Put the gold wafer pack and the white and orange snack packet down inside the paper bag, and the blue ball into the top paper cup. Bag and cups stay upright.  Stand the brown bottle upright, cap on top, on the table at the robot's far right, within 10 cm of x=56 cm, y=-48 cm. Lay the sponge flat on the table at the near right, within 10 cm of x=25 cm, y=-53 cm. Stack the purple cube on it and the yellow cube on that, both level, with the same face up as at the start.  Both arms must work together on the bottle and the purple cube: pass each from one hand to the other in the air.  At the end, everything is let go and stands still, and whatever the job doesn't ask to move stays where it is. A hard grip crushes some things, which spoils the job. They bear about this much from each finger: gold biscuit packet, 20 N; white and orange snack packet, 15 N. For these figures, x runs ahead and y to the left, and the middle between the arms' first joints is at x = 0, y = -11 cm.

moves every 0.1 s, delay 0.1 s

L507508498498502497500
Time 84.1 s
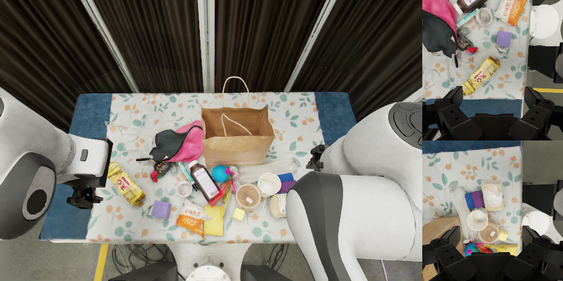C568 R557642277501600500494500400085e550558158 L430643282501600500499500400085e425558164

L515516495497505493500
L521524494496506490500
L521525495496506489500
L522525495496507489500
L523525495496507489500
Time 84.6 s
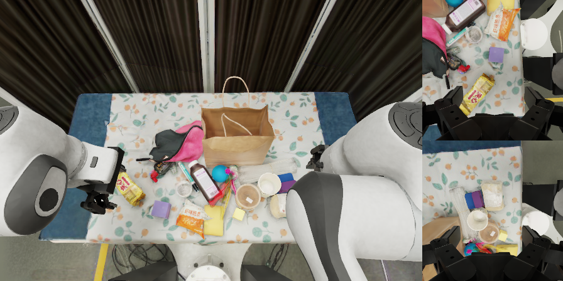C568 R557642277501600500494500400085e550558158 L438652279515599493489494401085e422556168

L523525495497506489500
L522525494497506488500
L521525495497505488500
L522525494497505488500
L523525495498505488500
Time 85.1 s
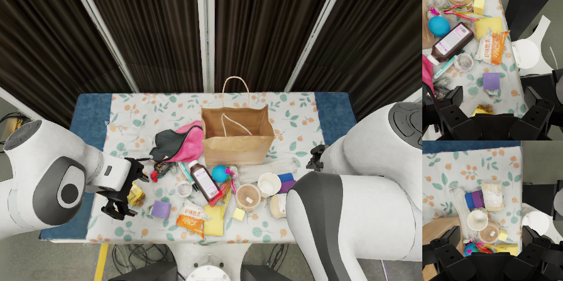C568 R557642277501600500494500400085e550558158 L450665275534593484476491403085e419553179

L523525494498505487500
L522525494498504487500
L522525495497504487500
L522525495497504487500
L522525495498503487500
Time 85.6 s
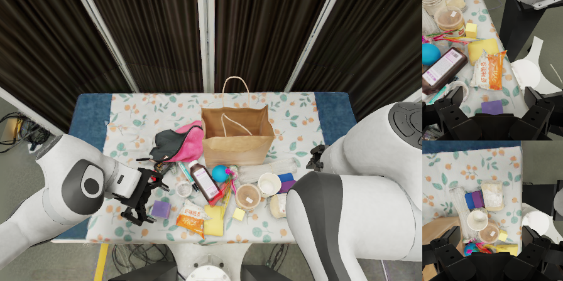C568 R557642277501600500494500400085e550558158 L461678271552582475466493406085e419550195

L520523495498502488500
L520522495498502488500
L517519496498502490500
L514518498499501491500
L512513498499501493500
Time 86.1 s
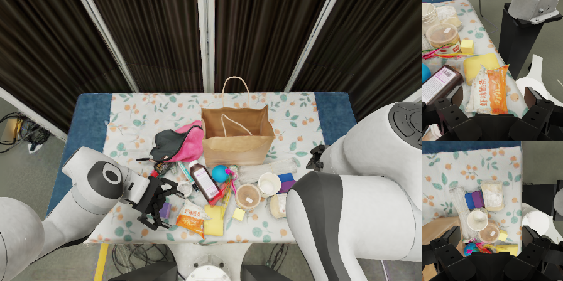C568 R557642277501600500494500400085e550558158 L471689268566568470461497408085e426551214

L510512498499500494500
L508511498499501496500
L507511498499501496500
L506509499499500497500
L505508500500500497500
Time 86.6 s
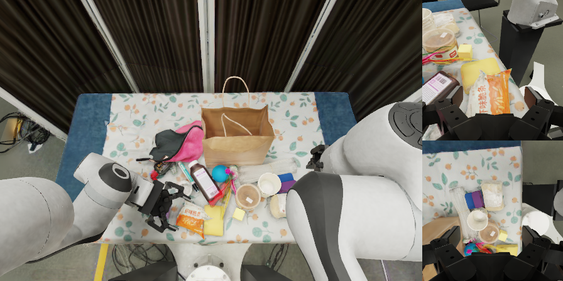C568 R557642277501600500494500400085e550558158 L476695266572561468460499408085e432554225

L505508499
L505508499500500498500
L504508499
L503508499
L502505500
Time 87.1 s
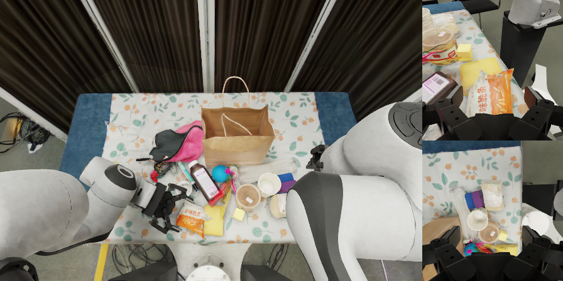C568 R557642277501600500494500400085e550558158 L477699265574559468460500408085e436556230

L502506501
L502507500
L501507500
L501504500
hold
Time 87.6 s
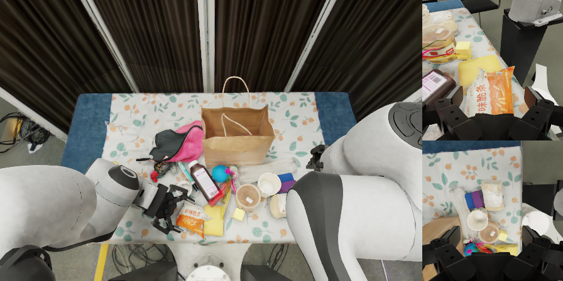C568 R557642277501600500494500400085e550558158 L478701265574559468460500408085e437557232

hold
hold
L502505499500501500500
L502509498
L503512498
L502510499500501500500
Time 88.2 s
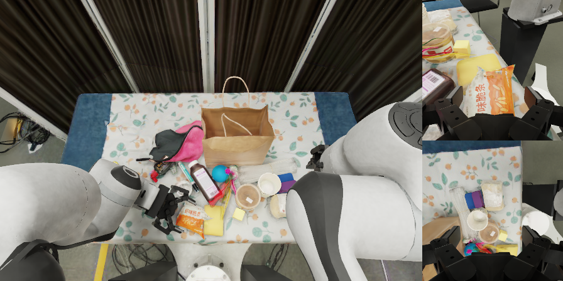C568 R557642277501600500494500400085e550558158 L478703265573559467459500409085e438558234

L502508500
L502508500
L501505500
L501505499
L501506500
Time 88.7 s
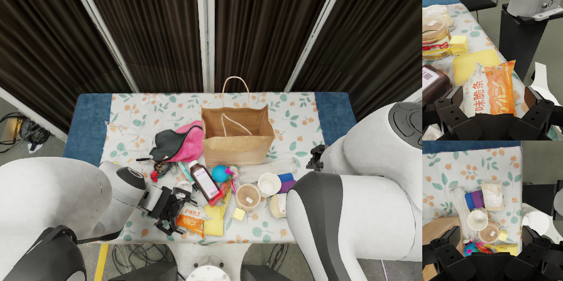C568 R557642277501600500494500400085e550558158 L479706264573559466458500409085e441560238

L501506500
L502507500
L502506501
L501505500
L500503500
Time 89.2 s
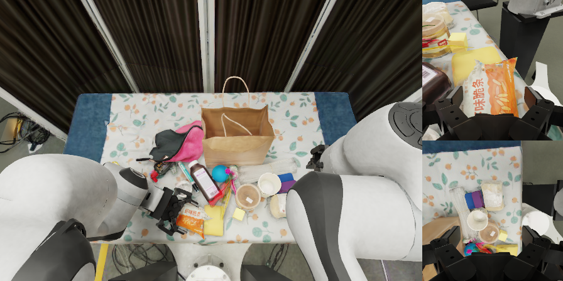C568 R557642277501600500494500400085e550558158 L480709264573559466458500409085e442561240

hold
hold
hold
L500500500500500500461
L500500500500500500461
L500500500500500500465
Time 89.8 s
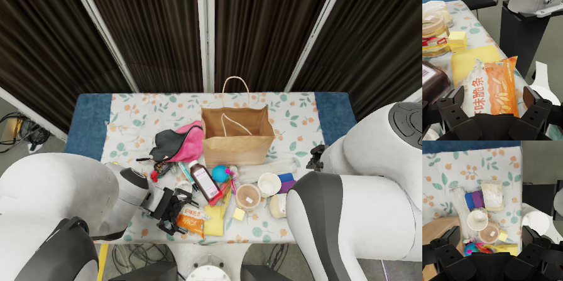C568 R557642277501600500494500400085e550558158 L480710264573559466458500409077e443562241

L500500500500500500474
L500500500500500500483
L500500500500500500492
hold
hold
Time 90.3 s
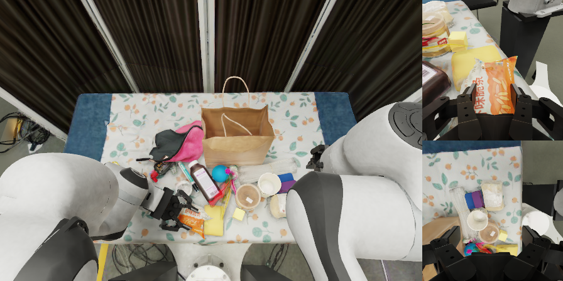C568 R557642277501600500494500400085e550558158 L480709264573559466458500409047e441561238

L500491500
L500482500
L499467500
L498459499
L498454499
L499453499
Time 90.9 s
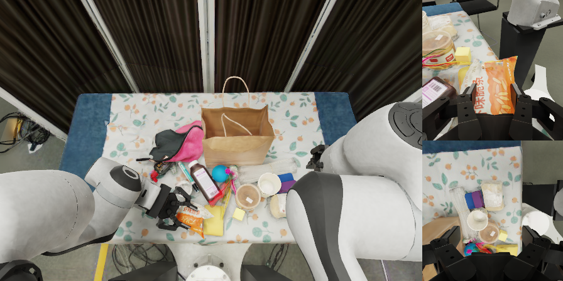C568 R557642277501600500494500400085e550558158 L480696264573559467458500409047e435555227

L499456499
L499459498
L498468498
L499475498
L499489498
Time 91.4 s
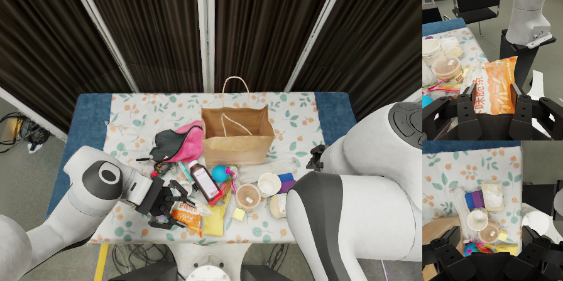C568 R557642277501600500494500400085e550558158 L480675264573559467458501409047e422550206

L500497498
hold
hold
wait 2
R492508498499494500500 L503491506502502502500
R484516496498488500500 L507483511504504504500
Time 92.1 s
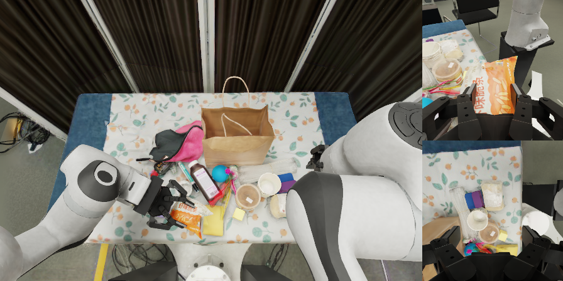C568 R556642277501600500496500400085e551558158 L480674264573560466458501409047e421550203

R479521496498487500500 L512473517505505506500
R481520498499487501500 L513472516505505506500
R486516498499489501500 L510476515505504506500
R485515498498490501500 L510475515505505506500
R484516498498489501500 L511473515505506506500
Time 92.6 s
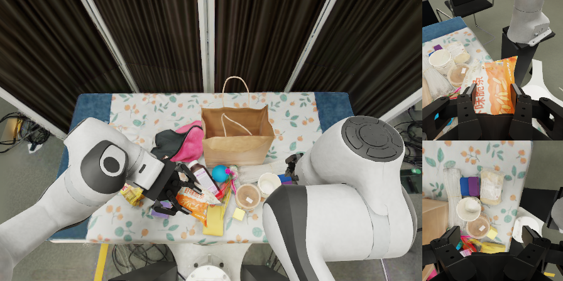C568 R547652274501600496520496402085e554557161 L486660273563571467449505414047e420550198

R483516498498488501500 L513471517505506506500
R484517497499488501500 L513473518506506506500
R483517497499488501500 L512475519506507507500
R483517497499489501500 L512476518506506507500
R482518497498488502500 L512477520506507506500
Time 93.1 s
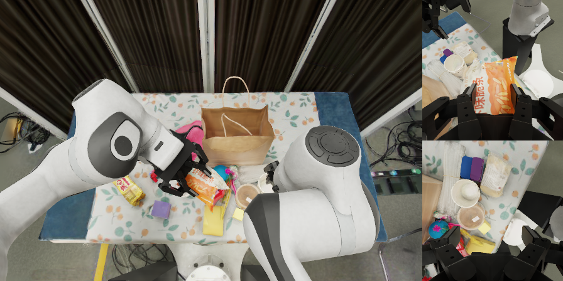C568 R539659273501600494540494409085e556555165 L492647282551580469439508421047e422550198

R481518497498486502500 L512478520507508506500
R484515497498489501500 L510482517506507505500
R482517497498488501500 L512482519506507506500
R478520496498484502500 L511482521508508506500
R484516497499490502500 L508487516505506504500
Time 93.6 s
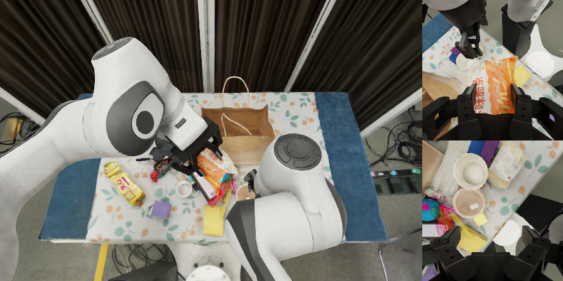C568 R530668270501599490561491422085e557553173 L498637292539588474428512432047e426550202

R484516497499490502500 L509489515505506504500
R482517496498485503500 L508490520508509506500
R473524494497483503500 L515483528511511507500
R473526495498483503500 L516486527510512507500
R475522496498482503500 L511492527510512507500
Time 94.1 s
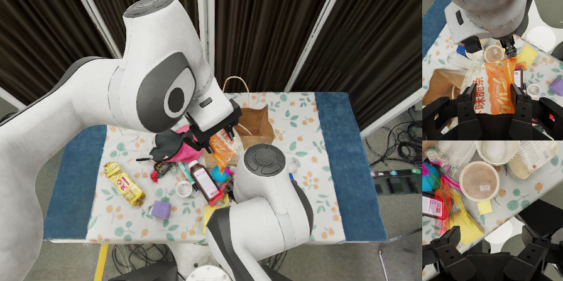C568 R518680267500599486582492444085e555550185 L505630304524596484415513449047e432550210

R474521494498482504500 L511493528511512507500
R474522495498483504500 L513495526511512506500
R475522495498484504500 L512498525510511506500
R479519496498486503500 L508501523508510505500
R481516497498488503500 L507500520508509504500
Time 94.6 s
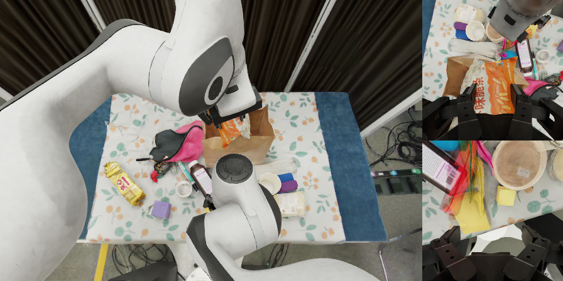C568 R506691264500598482596496473085e550550198 L510628318511599498405510471047e439552217

R486514497499491502500 L507501516507508504500
R487513497499492502500 L506502514507507504500
R489511497499493502500 L506502513505506503500
R490510499499495502500 L505502512505506503500
R493509500500496501500 L503500510504505503500
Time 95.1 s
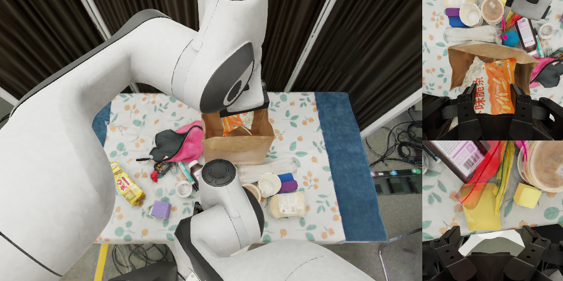C568 R501697262499598480599498487085e545551206 L513629324506600507402507484047e442554221

R494508499500496501500 L504500509504504502500
R494508498500497501500 L504501508503504502500
R495508499500498501500 L503501509503504502500
R497505500 L503500505502502501500
R497505500500499500500 L503500504502501501500
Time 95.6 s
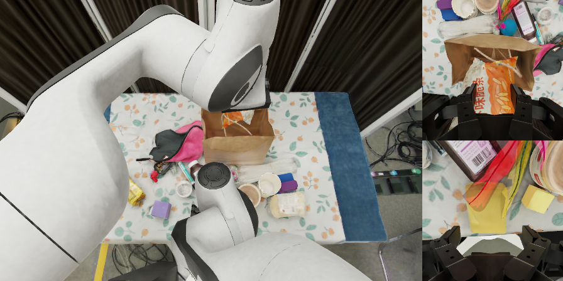C568 R498701261499598480600499492085e542552210 L514630329503599512400504492047e444555223

R497505500 L502500505503502502500
R498506499499499501500 L503500505503503502500
R499507499 L503501505502503501500
R499506500 L502500506502503501500
R499506501 L502500506502502501500
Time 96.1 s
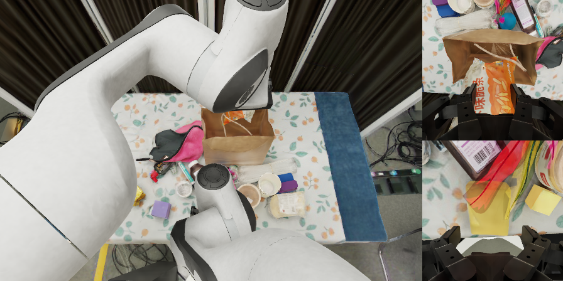C568 R498703261499598479600500493085e540552212 L515631331501599516400501497047e445555224

R499504501 L502500503
hold
hold
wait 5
R500505499 L500511499502500500500
R500510498 L500523498503500500500
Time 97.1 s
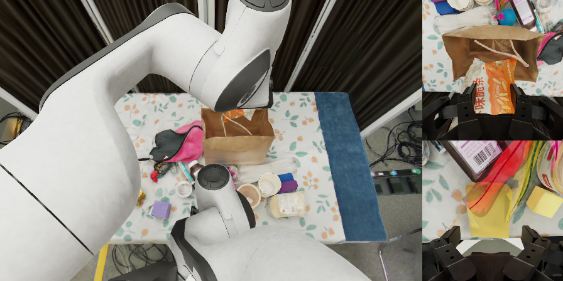C568 R498704261499598479600500493085e539553214 L516631332500598518400500498047e445555225

R500513498 L500534497503500500500
R500511499 L499535497503500500500
R500509499 L500534499
R500508499 L500535498502500500500
R500509499 L501535500500500501500
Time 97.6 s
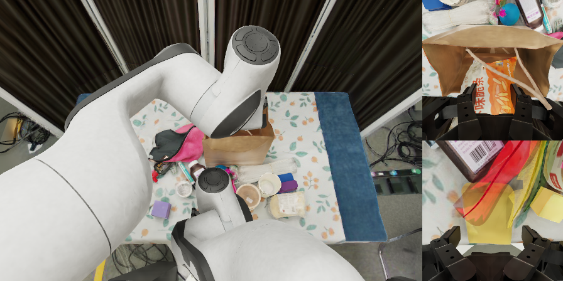C568 R498709260499598479600500493085e536554217 L515648330500598522400500498047e446556225

R500509499 L500535500498500501500
R500508500 L500534500495500501500
R499507500 L500534500494499501500
R499504500 L499534500492500502500
L499533501491500502500
